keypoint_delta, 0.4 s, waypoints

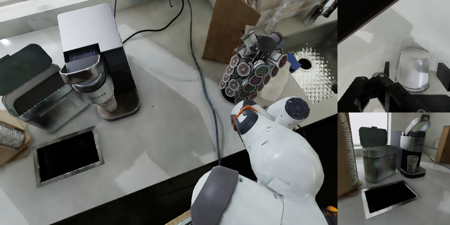R 414 837 275, 15 97 19, -96 9 27, 70. Camera 860, 0 93 36, 100 0 0

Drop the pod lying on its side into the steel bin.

R499500499463504510538496489
